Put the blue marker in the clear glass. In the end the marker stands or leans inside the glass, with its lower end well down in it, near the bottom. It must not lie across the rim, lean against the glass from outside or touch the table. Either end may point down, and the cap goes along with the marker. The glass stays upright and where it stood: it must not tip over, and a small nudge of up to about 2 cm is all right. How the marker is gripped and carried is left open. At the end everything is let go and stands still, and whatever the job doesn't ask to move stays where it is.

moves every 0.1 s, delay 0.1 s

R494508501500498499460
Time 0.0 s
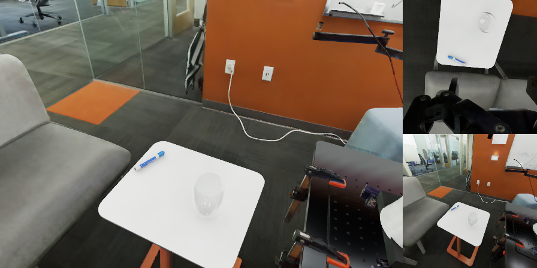C537 R516508379482598494478490403087e628443314

R488517502500495498460
R479528504500492496462
R472536505500490495473
R472534506500490496484
R470534508500489496494
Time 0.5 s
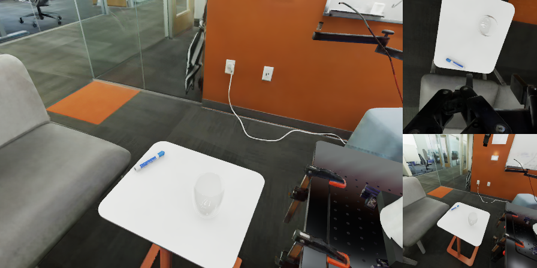C537 R512516379486599493484490402050e623442316

R468532509500489496500
R466533509500488496500
R472524508500491497500
R471525508500491497500
R470527508500490497500
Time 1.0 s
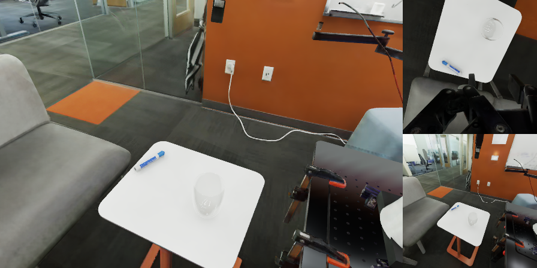C537 R503529381494600492495492400048e609441322

R467531508500489497500
R472525507500491497500
R471527508501491497500
R469529508501490497500
R467532508501489496500
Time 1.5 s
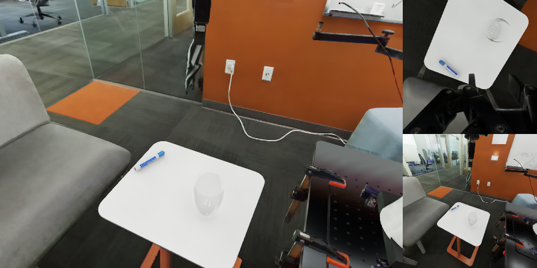C537 R494541382501600493507493400048e594442326

R472525507501491497500
R471528507501490497500
R469530507501490497500
R467534507501488497500
R472527506501491498500
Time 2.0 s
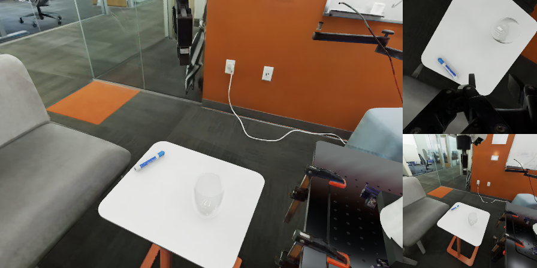C537 R487552383507600495517493402048e582446329

R471529507501491497500
R470531507502490497500
R467534508502488496500
R473527507502490497500
R472530508503490497500
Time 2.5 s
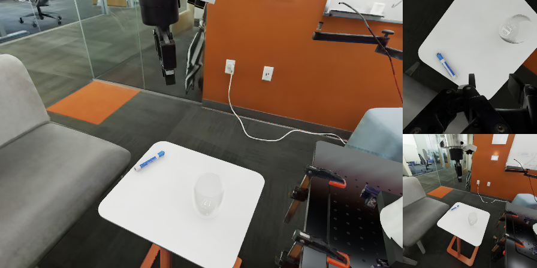C537 R478564384512599497527493404048e569452332

R472532510504489497500
R470536510504488496500
R475528509503490497500
R474531509504490496500
R473533510504489496500
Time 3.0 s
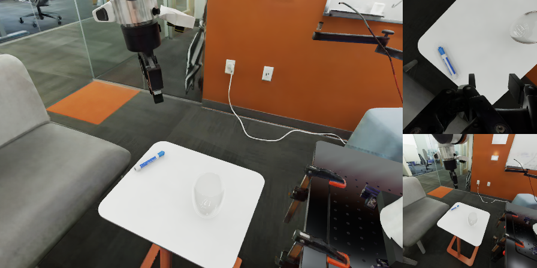C537 R470576385517599501538494408048e558460334

R471537510505488496500
R476530509504490497500
R476533509504490497500
R475534510504489497500
R473538510504488497500
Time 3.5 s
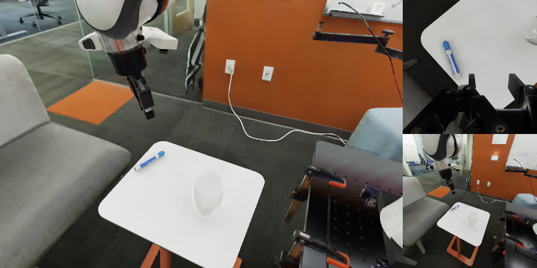C537 R464588386522597506547495412048e548469335

R477530509504490498500
R477534509504490497500
R477536509505489497500
R475541509505488497500
R479532508504490498500
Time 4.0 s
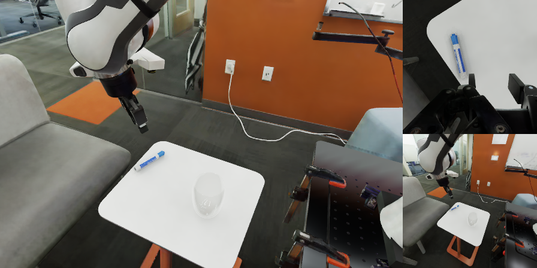C537 R458601388525596513557496418048e540480336

R480535508504489498500
R481537509504489498500
R481540509505488497500
R484534508504490498500
R485532507504491498500
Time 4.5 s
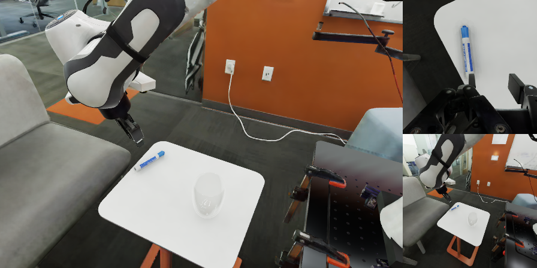C537 R453615389527594520566497425048e534492336

R487527507503492499500
R489524507503493499500
R490520507503494500500
R491517507503494500500
R492514506502495500500
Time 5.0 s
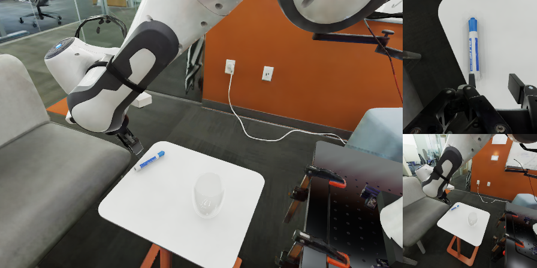C537 R451625390527593524571498429048e531501336

R493511505502496500500
R494510505501497500500
R495510505
R495510505
R495508506
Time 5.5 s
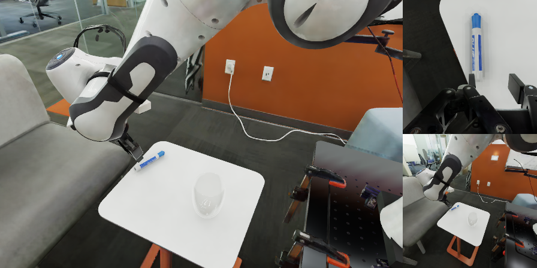C537 R451630390527593525572498431048e530505337

R495506506
R495503506
R496501506
R496501506
R497501506
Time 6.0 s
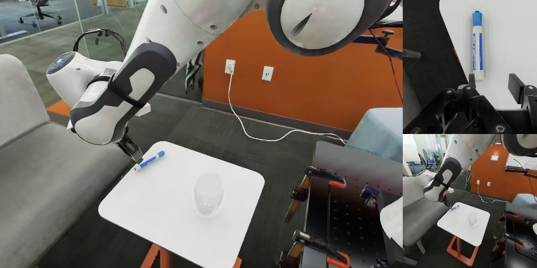C537 R450631390527593525572498431048e530507337

R497501505
R498501503
R499501502
hold
hold
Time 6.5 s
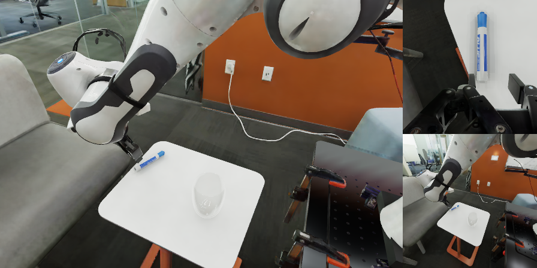C537 R449631391526593526573499432048e530508337

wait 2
R499507500
R498515501
R498527503
R499536504
R499536505
R499532505
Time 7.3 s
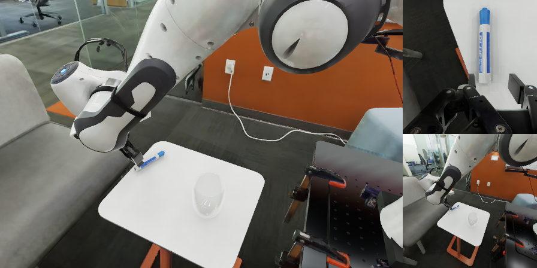C537 R450638392527593527574498432048e529513338

R498522503
R497514502
R496507500
R497504499
R498502499
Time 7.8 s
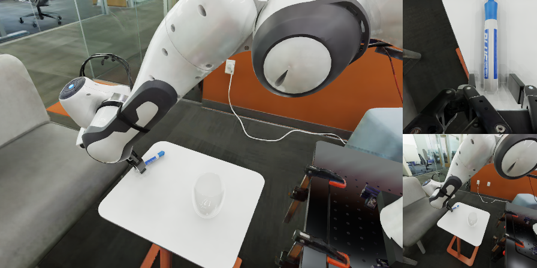C537 R450646394526593527574499433048e529520339

R499502498
R499501498
R499501498
R499501498500501501460
R500501498499501500460
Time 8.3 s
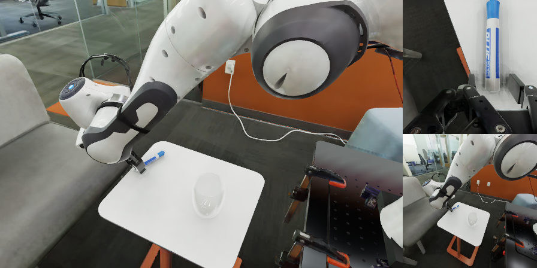C537 R450646394526593527574499433047e529521339

R500501498500501500460
R500501498500501500465
R501500499500501500475
R501500499500501500482
R501500499500501500482
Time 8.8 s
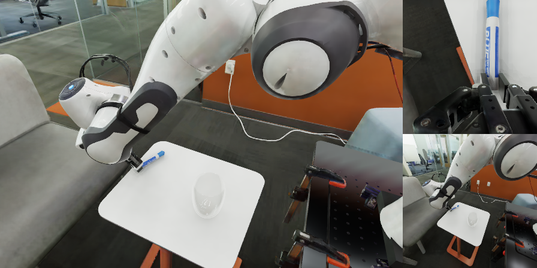C537 R450646394526593527574499432018e529521339

R501500499500501500482
hold
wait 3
R501491498499499501490
R502482498498499501490
R506466494494495505490
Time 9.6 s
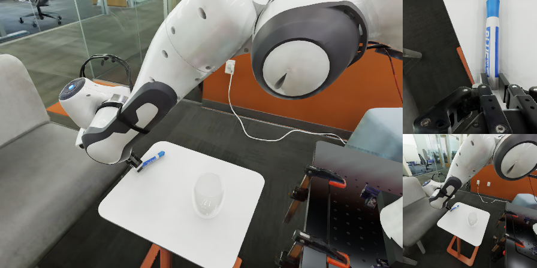C537 R449646394526593527573499432018e529519340

R511451490491492507490
R523438482486488509490
R534429474483485510490
R534444475487488507490
R543446469486487507490
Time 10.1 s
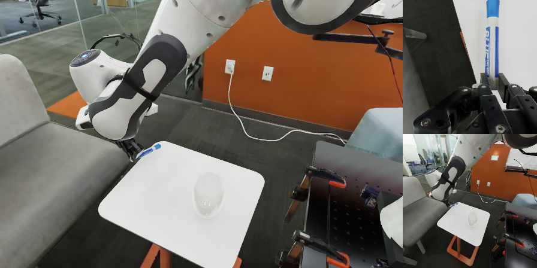C537 R449632391513597518579501439018e533501343

R547448463485486508490
R553448456483484509490
R558444456482483510490
R548456468488487507490
R550458468488487507490
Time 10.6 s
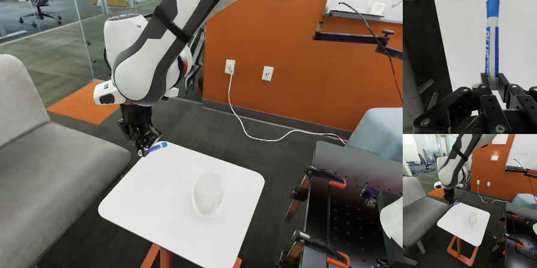C537 R460616379502600498588498452018e547477348

R551460464487486508490
R551463461486485508490
R551465465487486507490
R550468470489487506490
R549472469489487505490
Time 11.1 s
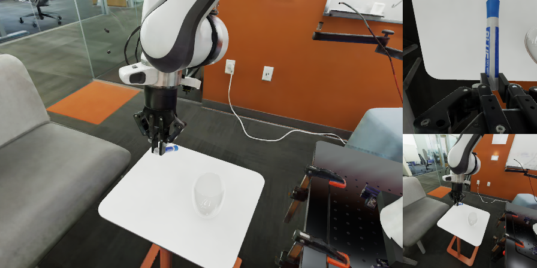C537 R474603366494598479594498465018e562463350

R549474468489487504490
R548476468489487504490
R548477468489488504490
R548479468488488503490
R547481470489488503490
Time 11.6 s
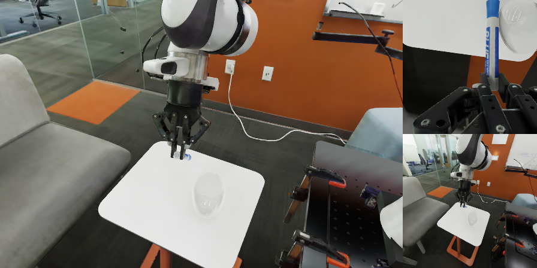C537 R487596354493592462598499478018e573455348

R536485479492491502490
R532488482494492502490
R528489483494493502490
R527490484494493502490
R525491486495494502490
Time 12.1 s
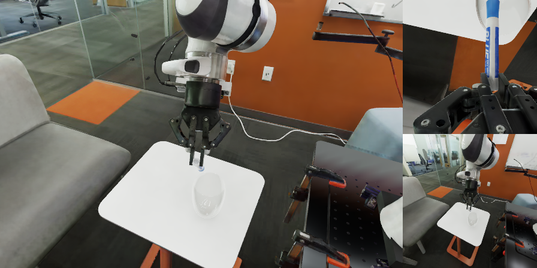C537 R498593346496587451599498487018e577452346

R522491490496495502490
R519492491497496502490
R517492492498496502490
R517492493498496502490
R516492493498496502490
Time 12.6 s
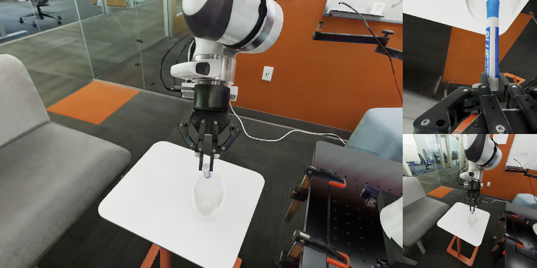C537 R502593342497584445600498492018e579451345

R516492494498496502490
R514493496498497502490
R512493497499498502490
R510493499
R509493499
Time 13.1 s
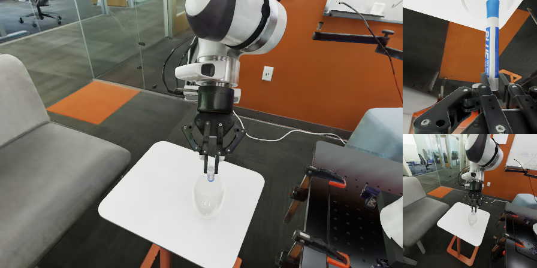C537 R504592340498582443600498494018e580451344

R509493500
R508493500
R508494500
R505495500
R503497500
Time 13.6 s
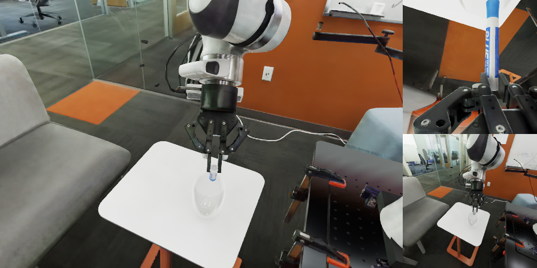C537 R506591340497582443600500495018e581450343

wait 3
R499502500
R498502500
R498502500
R498502500
R498502500
R498502500
R498502500
R498501500
R498501501
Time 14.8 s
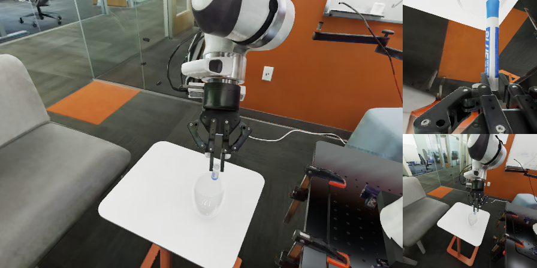C537 R507590340498583444600500495018e581449341

R498500501
R498500501
R498500501
hold
hold
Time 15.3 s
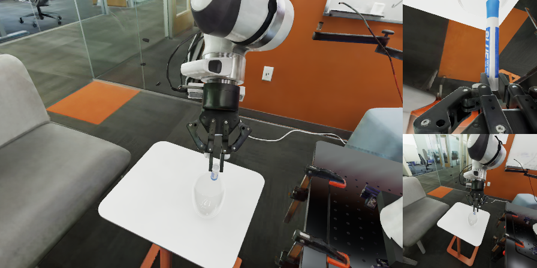C537 R507590340497582443600500495018e581449342

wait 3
R499507502499500500490
R498514504497500500490
R497522510491500500490
R497528517485499501490
R497533522480499501490
R498535525477499501490
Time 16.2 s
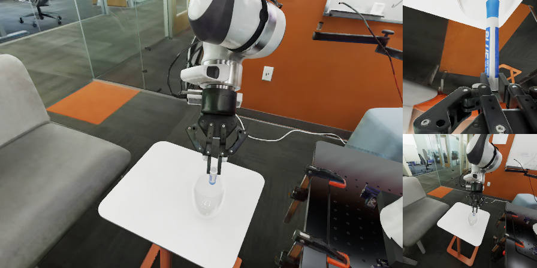C537 R506595342496578437600500494018e578454350

R498540524479499501490
R498544521482498501490
R498540513488498500490e494553551
R497535507493497500490e497543538
R497524502496497500490
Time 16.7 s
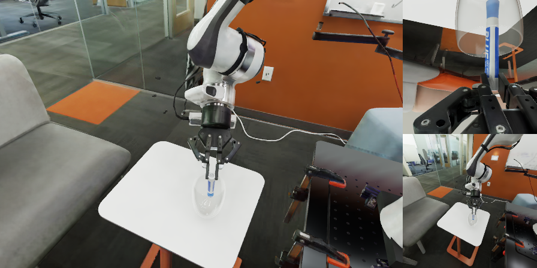C537 R506610350495563422600500493018e573471370

R497515501
R498508501
R499505501
R500503501e509506510
R501502500e511506510
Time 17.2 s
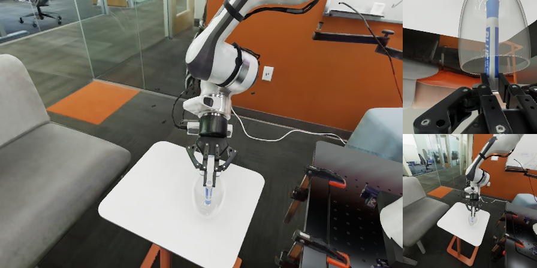C537 R505615350496560420600500495018e572479376

hold
R501502501
R501502501501500499514
R501502500502500498512
R500501500501500499512
